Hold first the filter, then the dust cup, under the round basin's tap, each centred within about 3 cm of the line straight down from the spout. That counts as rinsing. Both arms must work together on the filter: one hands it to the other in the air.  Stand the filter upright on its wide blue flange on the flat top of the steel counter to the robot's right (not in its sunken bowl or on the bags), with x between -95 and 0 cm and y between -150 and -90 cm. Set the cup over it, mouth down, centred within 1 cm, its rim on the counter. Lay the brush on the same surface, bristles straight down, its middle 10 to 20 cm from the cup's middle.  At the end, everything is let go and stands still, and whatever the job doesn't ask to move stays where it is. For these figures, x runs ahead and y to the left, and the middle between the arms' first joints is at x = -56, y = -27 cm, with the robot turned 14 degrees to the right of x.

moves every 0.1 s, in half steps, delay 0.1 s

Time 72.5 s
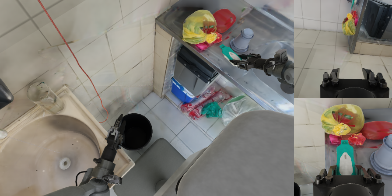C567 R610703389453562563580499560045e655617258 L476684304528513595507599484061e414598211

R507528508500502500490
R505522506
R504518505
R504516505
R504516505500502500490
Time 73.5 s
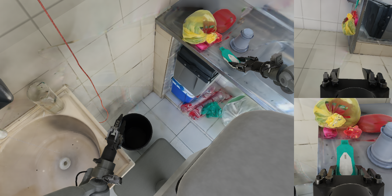C567 R613711391455562564581499558045e656621261 L476684304528513595507599484061e414598211

hold
R500504500
R503508500
R503510500
R501512498
R498510499
R500510500
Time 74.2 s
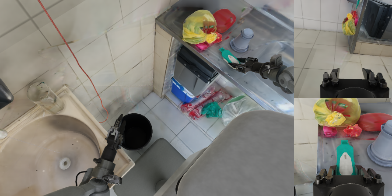C567 R613713391454562564581499558045e656622262 L476684304528513595507599484061e414598211

R500510503
R500512500
R500514500
R500500500
R500500500500500500490
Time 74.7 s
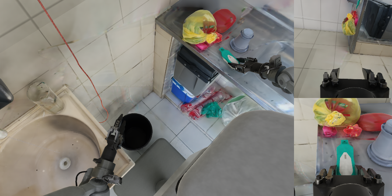C567 R613713392454561565581499558045e656622262 L476684304528513595507599484061e414598211

hold
hold
hold
hold
R501502498500500500524
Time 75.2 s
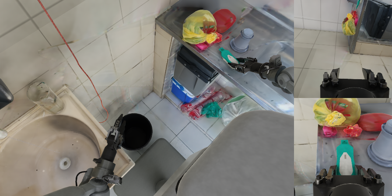C567 R613713392454561565581499559045e656622262 L476684304528513595507599484061e414598211

R500502500500500500524
R500502500500500500522
R500500500500500500507
hold
hold
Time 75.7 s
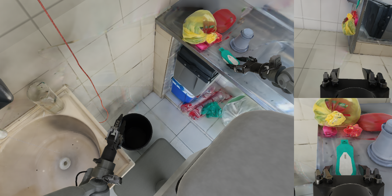C567 R613713392454561565581499559068e656621259 L476684304528513595507599484061e414598211

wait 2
R506462479
R513424457
R521404446
R524404445
R517440468
R510478487
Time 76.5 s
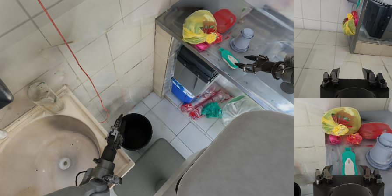C567 R616694381454560565581498559068e654614249 L476684304528513595507599484061e414598211

hold
hold
hold
hold
hold
